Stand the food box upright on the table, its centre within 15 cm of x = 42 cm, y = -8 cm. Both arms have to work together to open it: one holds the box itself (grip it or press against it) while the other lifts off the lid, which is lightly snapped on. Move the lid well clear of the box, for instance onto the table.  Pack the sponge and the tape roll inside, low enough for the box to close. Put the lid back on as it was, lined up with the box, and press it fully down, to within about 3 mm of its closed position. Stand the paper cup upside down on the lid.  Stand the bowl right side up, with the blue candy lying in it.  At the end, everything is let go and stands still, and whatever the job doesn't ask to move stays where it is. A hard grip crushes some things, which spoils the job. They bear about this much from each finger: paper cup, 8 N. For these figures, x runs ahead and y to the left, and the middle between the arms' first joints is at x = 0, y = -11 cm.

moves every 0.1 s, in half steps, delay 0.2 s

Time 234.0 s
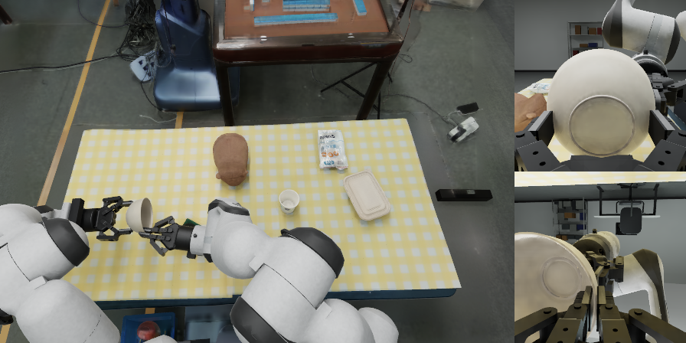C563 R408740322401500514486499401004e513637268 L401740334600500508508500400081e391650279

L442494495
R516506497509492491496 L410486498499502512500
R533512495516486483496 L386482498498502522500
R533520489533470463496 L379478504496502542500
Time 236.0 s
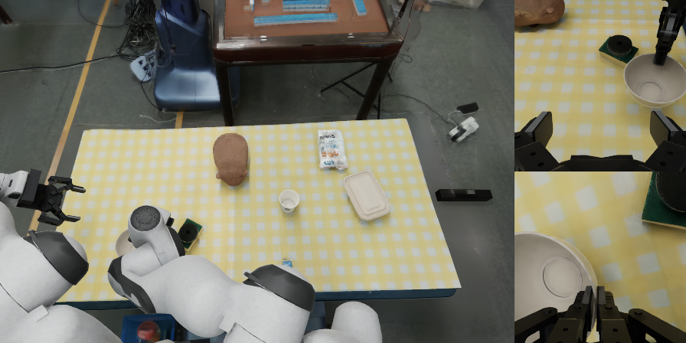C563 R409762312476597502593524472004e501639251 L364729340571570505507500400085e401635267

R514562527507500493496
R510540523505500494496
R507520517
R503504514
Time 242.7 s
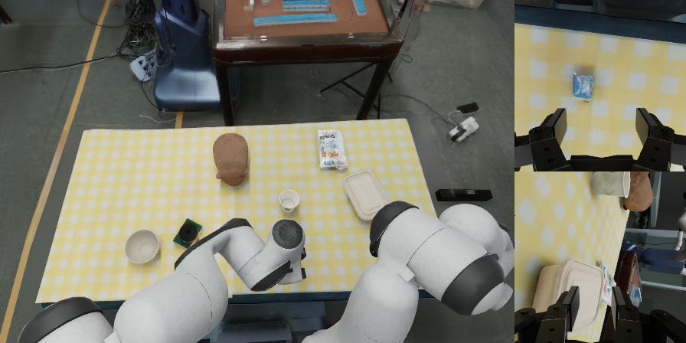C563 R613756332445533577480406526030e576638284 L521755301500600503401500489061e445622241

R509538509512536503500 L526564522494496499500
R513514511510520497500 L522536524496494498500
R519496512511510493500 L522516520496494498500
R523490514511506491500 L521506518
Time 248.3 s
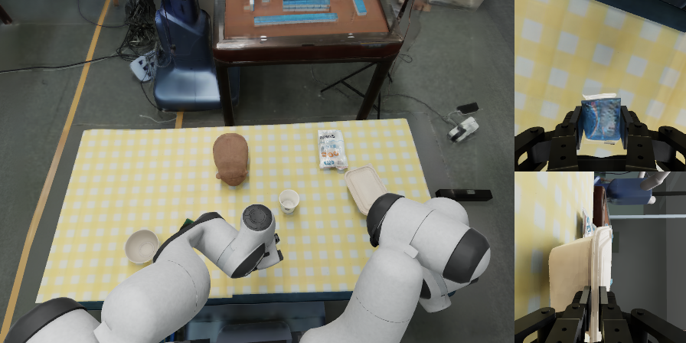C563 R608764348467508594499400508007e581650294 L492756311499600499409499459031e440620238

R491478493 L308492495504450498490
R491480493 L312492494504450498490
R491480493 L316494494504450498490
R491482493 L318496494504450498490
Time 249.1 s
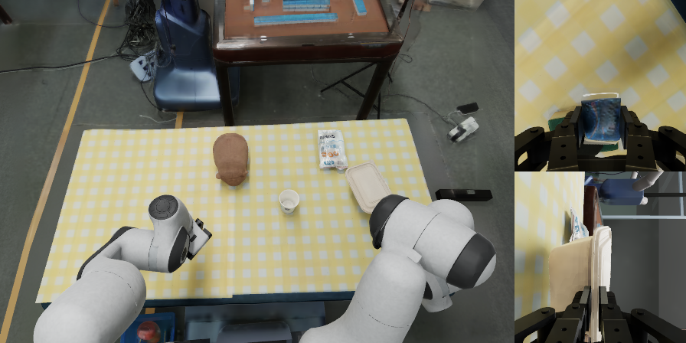C563 R607760348467506594498400506007e581647292 L438757317500600499444499417031e432619229

R502506498 L325502499502452502490
R502508500 L339508502500452500490
R502506500 L353516507500452500490
R502506502 L399532507498466500490
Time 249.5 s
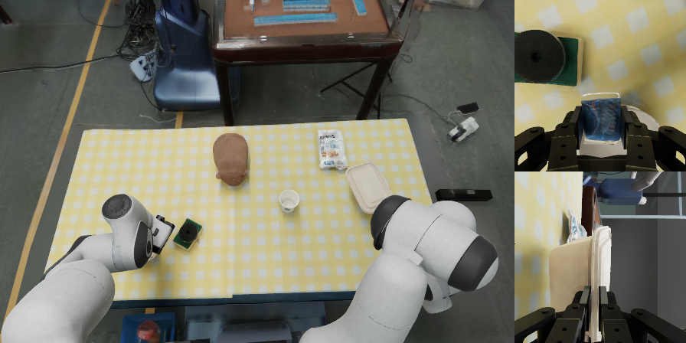C563 R607760347467506594498400506007e581647291 L411756318500600501467501406031e428619231

R500504502 L441546505498482500490
R500504502 L480540502496492500490
L498528500
L502512498
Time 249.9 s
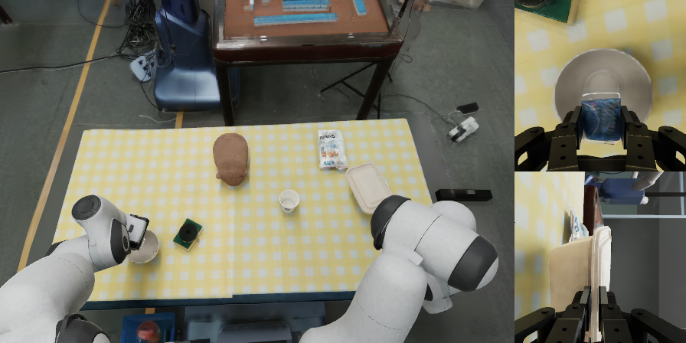C563 R607760347467507594498400506007e581647291 L398760319500600501480501402031e425619236

hold
L502496496
L503496494
L503496494
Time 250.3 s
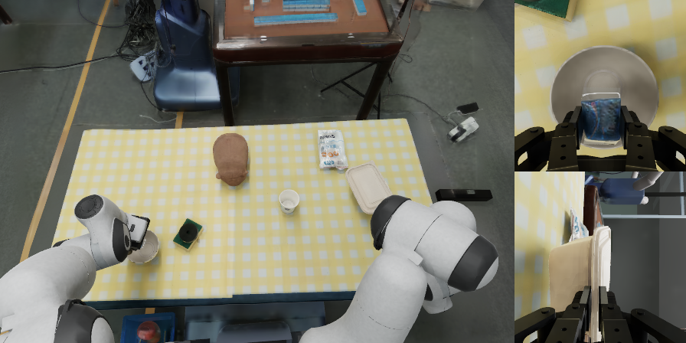C563 R607760347467507594498400506007e581647291 L397762320500600500481500402031e424620240

L501496492
L501496492
L501496492
L501496492
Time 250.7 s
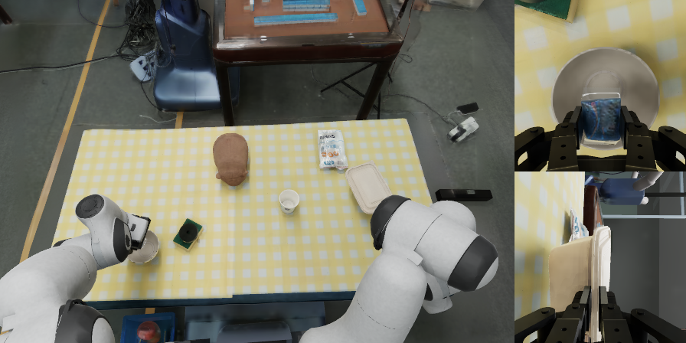C563 R607760347467507594498400506007e581647291 L397762320500600500481500402031e424620240

L503496492
L503498492
L503498492
L503498494
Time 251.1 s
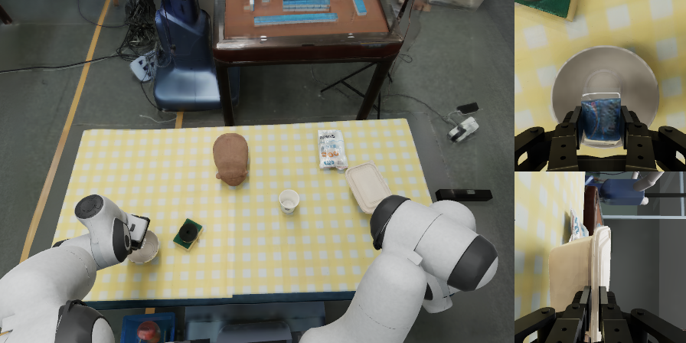C563 R607760347467507594498400506007e581647291 L397762320500600500481500402031e424620240

hold
hold
hold
hold
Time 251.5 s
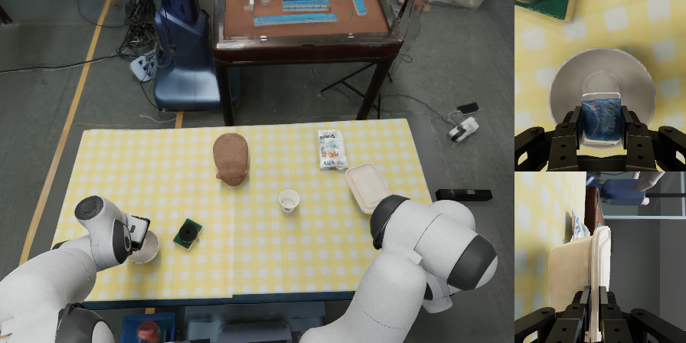C563 R607761347467507594498400507007e581647291 L398762319500600500481500402031e424620239

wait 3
R485468491502494500493 L502522500
R470438481502488500493 L504542500
R435404466504478502493 L504560500
R408376454506472503493 L504574504
R372384443506460505493 L501582506
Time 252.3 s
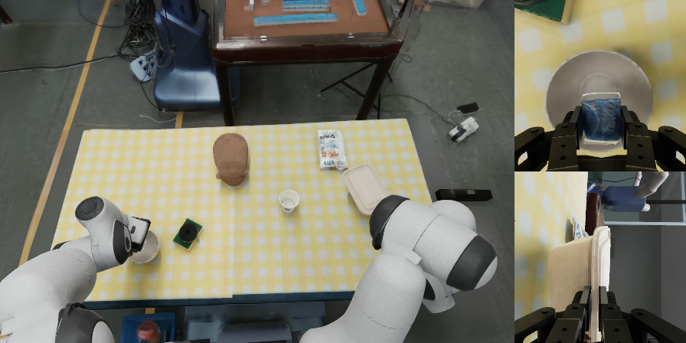C563 R604758346460508591496400507007e579644289 L398764318500600499481499402031e424620241

R349402437504452504493 L499586510
R331434437502448504493 L499578512
R324460441500446502493 L499570512
R320478442500444500493 L499550514
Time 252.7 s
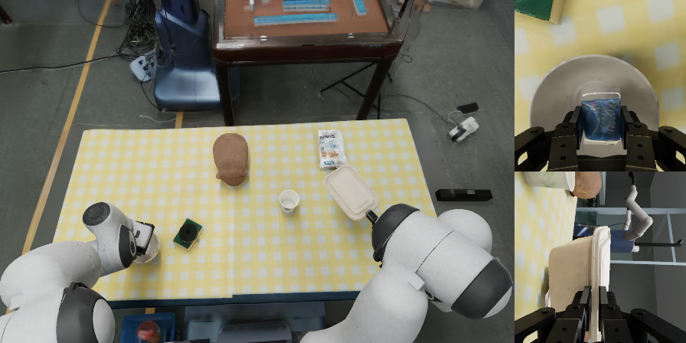C563 R585745337438505578497400504007e575634279 L399773317500600498481498402031e422622248

R318488444502444498493 L497534516
R318492448502444498493 L496522520504500500514
R320494450504444498493 L494514522506500501511
R329506453504446498493 L494514522506500501511
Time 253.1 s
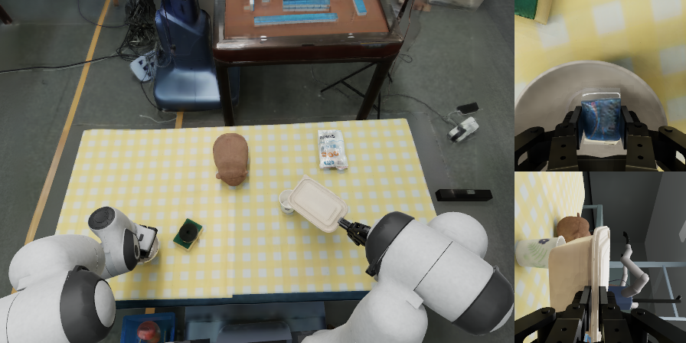C563 R560743330417505556497400505007e570631275 L399778316500600498481498402031e420623254

R339518454504446496493 L494514520504500500505
R361542460503456492493 L497482514
R381562464501464490493 L497448510
R402584469501472488494 L517402510500498496509
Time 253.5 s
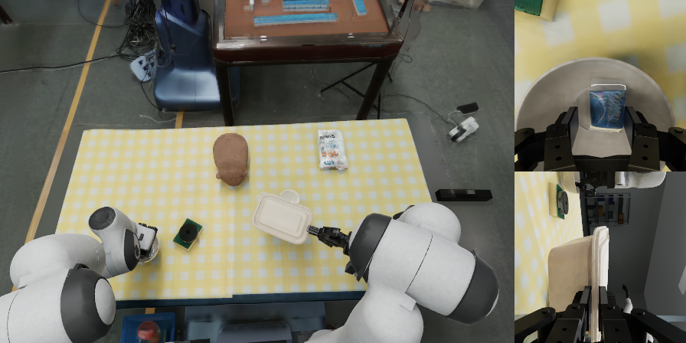C563 R535745324405505531496400503007e563631278 L398778318500600499481499402041e420623253

R418600477501478488494 L538364505499498490509
R441598491501484490494 L592380508496498472507
R456592498501490492494 L638412510494498453500
R475580506503496492494 L670458509491498443500
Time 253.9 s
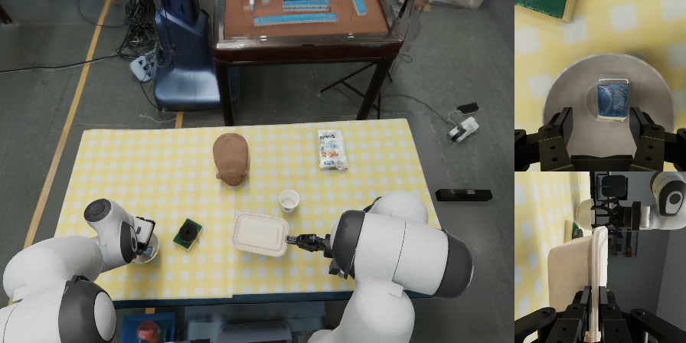C563 R521756318402511516490401503007e558635285 L401766321504600499483500402051e423621247

R487572509503500492494 L682494512489500439500
R495562512503502492494 L679512516487500439500
R497556512503504494494 L677520523487500439500
R497540512504504496494 L672526527487500437500
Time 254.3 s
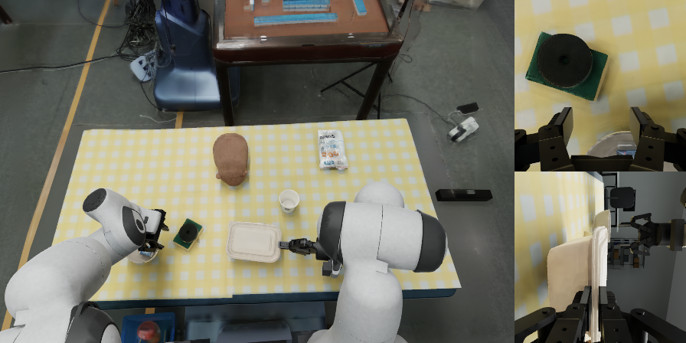C563 R518766318402514512486401503007e555641292 L426761323532595496485501401051e426620244

R495526512 L670528529489500437500
R497516512 L651532521492500453500
R497514512 L635536514495500469500
R497514510 L606530507497502484500
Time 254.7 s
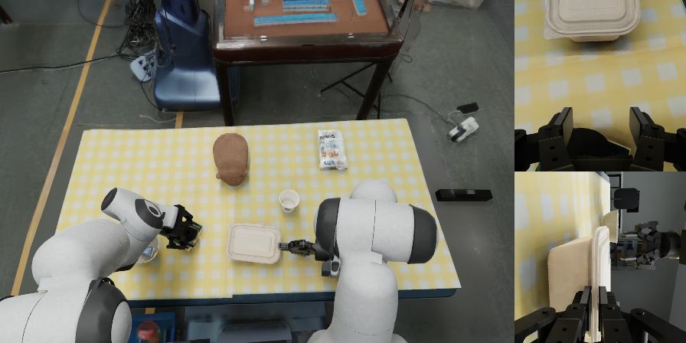C563 R518769318402515511486401503007e554644295 L451765326558581493487500401051e427623254

R497514510 L582522503499502490500
R499514508 L548512506
R501512506 L522504506
R504510504 L507500507
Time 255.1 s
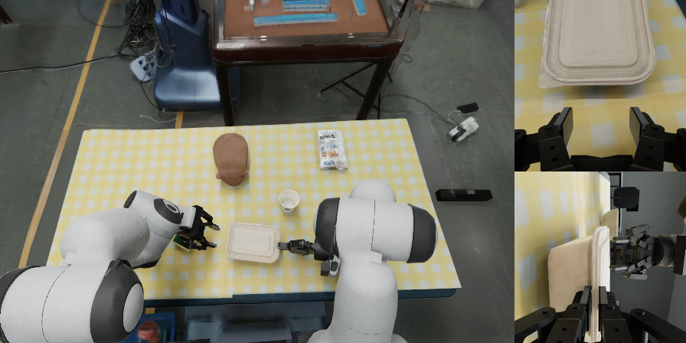C563 R518770319402514513486401502007e555645296 L465770325563577490486498401051e429626262

R504506504 L503498506
R504506504 L503498506
R502504502 L503498506
L504498504
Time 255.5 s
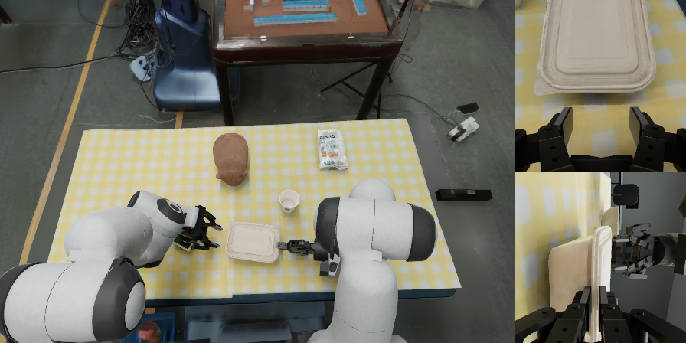C563 R518771319402514514486401502007e555645296 L465770326563577490486499401051e429627263

L504498502
hold
hold
hold
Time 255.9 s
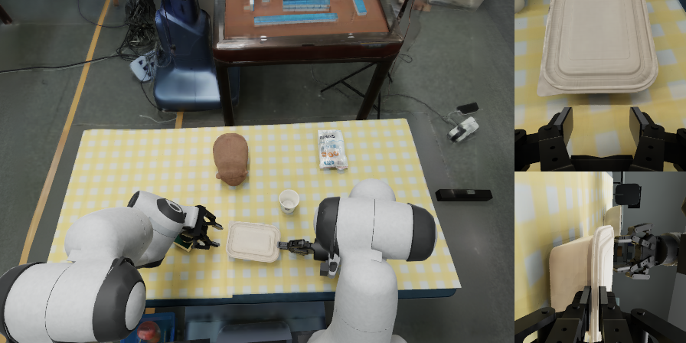C563 R518771319402515514485401502007e555645296 L466770326564577491486500401051e429627263

hold
hold
hold
L504518500
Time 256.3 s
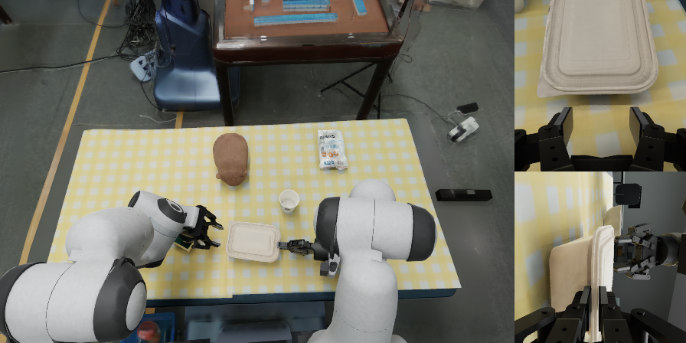C563 R518771319402515514485401502007e555645296 L466770326564577491486500401051e430627263

L508536499
L512552499
L516564497498498500500
L520558500
L524548500
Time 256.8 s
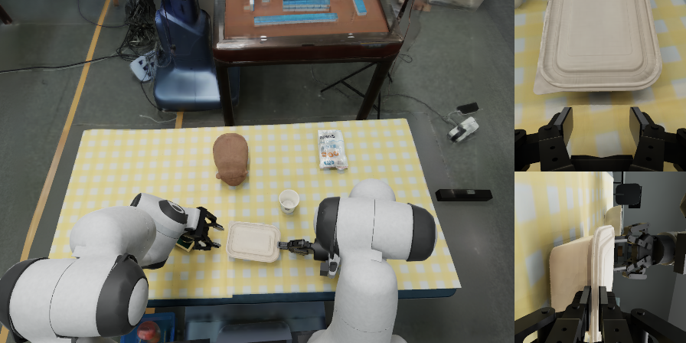C563 R518771319402515514485401502007e555645297 L466773326564577492487501401051e430628265

L530534503
L534522503
L538512501
L542506500
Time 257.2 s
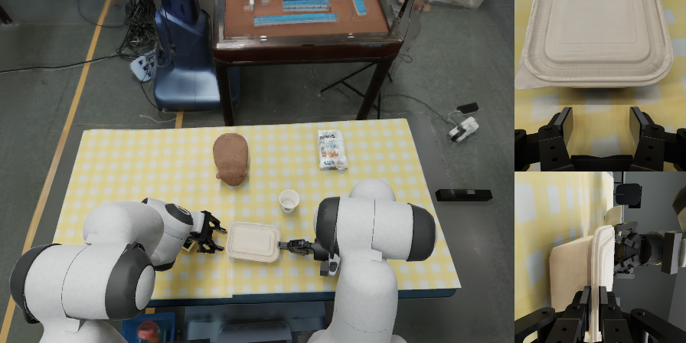C563 R518771319402515514485401502007e555645297 L469780325564577492488500401051e431631271

L540502497
L540502497
L528502498
R498496500 L522502498
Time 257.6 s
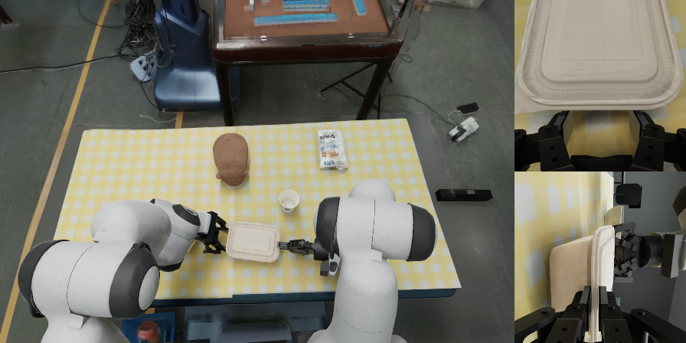C563 R518771319402516514485401502007e555645296 L474781325563577492487500401051e432632272

R498496500 L520500498
R498496498 L520500498
R498488498499498506493 L520500498
R498478498501498510493 L520500498
R498470498502498518493 L520500498
R498462498502498526493 L520500498
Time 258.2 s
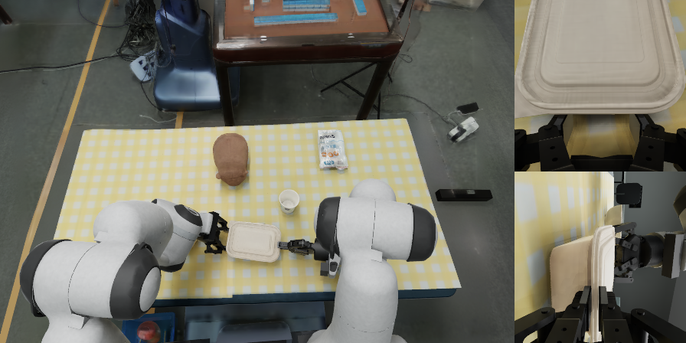C563 R518771319402516514485401502007e555645297 L474781325563577492487500401051e433632272

R498458498503498532493 L518500496
R496462496505496535493 L516500497
R496472496503496530494 L512500497
R494478495504494524494 L508500497
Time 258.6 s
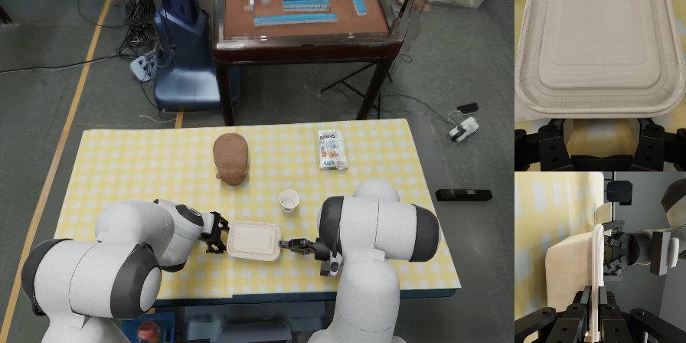C563 R519768320402508516492400501006e557646297 L476781326563577492488500401051e433632272

R500480496502494518494 L504500496
R510482495503494514494 L504498496
R519480494503494514494 L502498496
R527480492503496514494 L502498498
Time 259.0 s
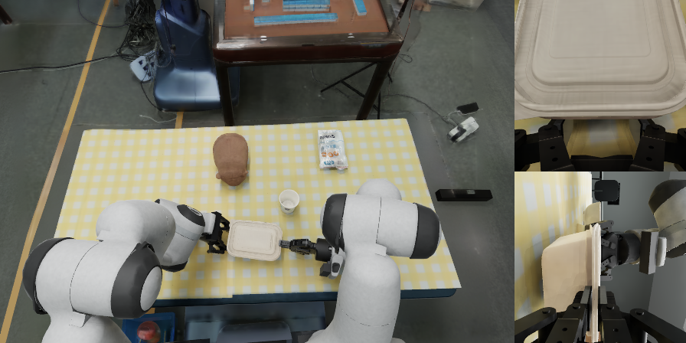C563 R519767319401503516497400500006e559648299 L477781325563577492487500401051e433633272

R531480491501496512494 L502496498
R535482491501498512494 L502496500
R531468491501496510494 L502496500
R527452490501496510494 L502496502
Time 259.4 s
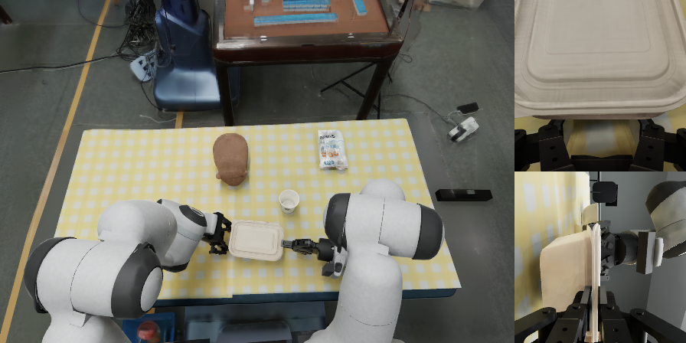C563 R522766319401502515498400500006e561648299 L479781325564577491486500401051e434633273

R527432490500496504494 L477490506
R527412492500496500494 L451484510
R557410487498498498494 L429450514503498512500
R584416481496498498494 L415418513504500522500
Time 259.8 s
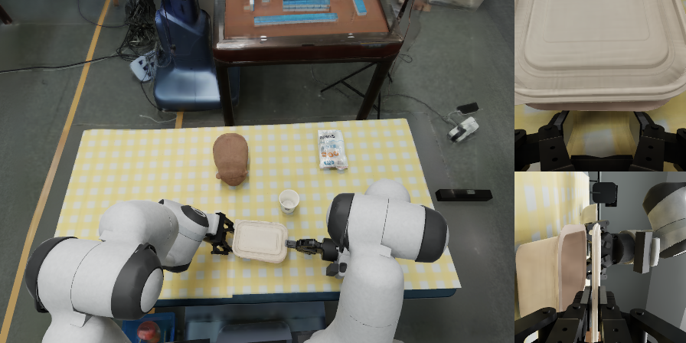C563 R525763319401502515497400499006e562646296 L480781324564576491487500401051e433632271

R617438474 L409394510514526527534
R639456470496498500494 L409384502521550530534
R653470469 L402398494530576527532
R659476472496498504494 L393416489532592525523
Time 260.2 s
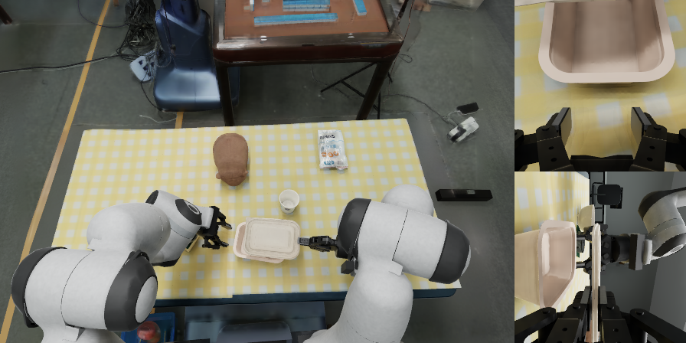C563 R539755318401507514493400499006e566640289 L470772329555583490477503403062e432628265

R659482474494496505494 L389446488536602529515
R659488474493494507494 L388468492537606535506
R641492474491492509494 L390482496539608539500
R625494475491490509494 L390490500543608542500
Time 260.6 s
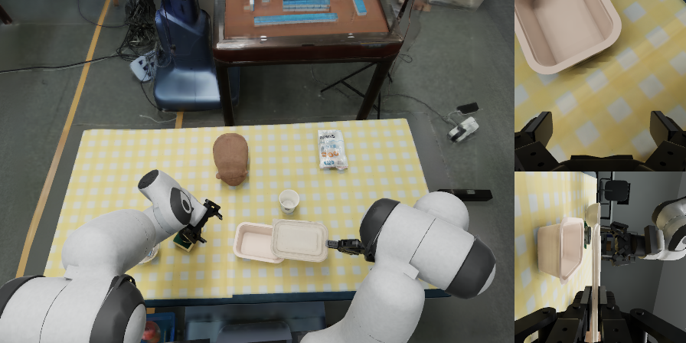C563 R559753316402510517490401498006e575640287 L460763330538591484439512422085e431624256

R588496476491490509494 L391494503543598538500
R560494479491490509494 L396496499539590536500
R532492481493490511494 L413494490530568529500
R516490481493492511494 L429492488522550522500
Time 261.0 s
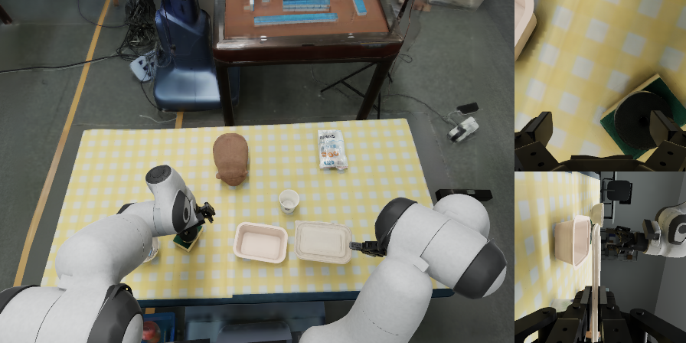C563 R577753314402511517488401498006e582645289 L446763333510599491405507470085e431623252

R510488481493492511494 L447488485515532513500
R508486481493494509494 L457488486509518509500
R508486481493494509494 L463488487507510507500
R508484481495494510494 L465488489505508506500
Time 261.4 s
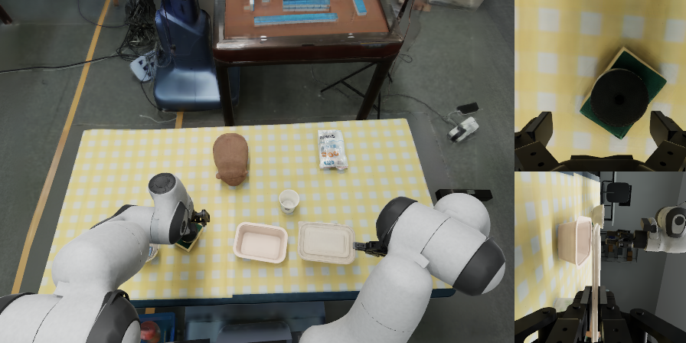C563 R578754314402511516489401499006e584647290 L441763333502600497401502489085e431622250

R507486485495496510494 L467490489506506505500
R509492491495498506494 L467490487506506505500
R506496495 L471490487504504504500
L479492490
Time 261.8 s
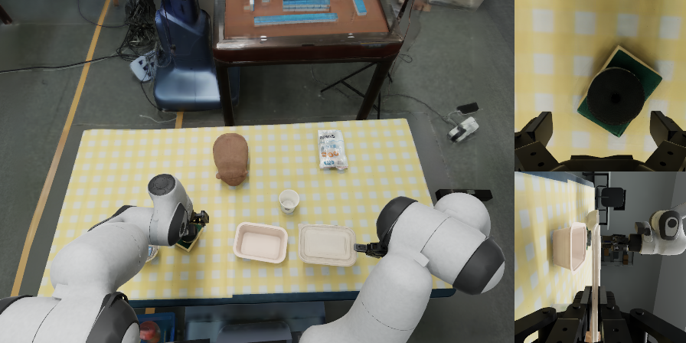C563 R579752312401507513493400500006e584647290 L439763333501600499400501491085e431621248

L490494495
hold
hold
L504504502
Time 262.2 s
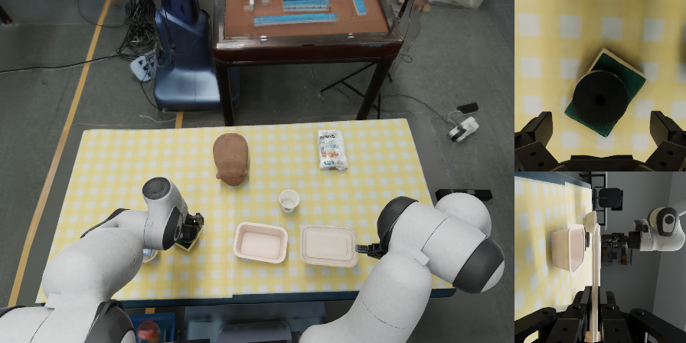C563 R580752312401507513493400501006e585648291 L436761332500600500400500492085e430621246

L504504502
L504504502
L504504502
L504504502
L504504502
L504504502
L504504502
L504504502
L502504502
L502502504
L502500504
L501500506
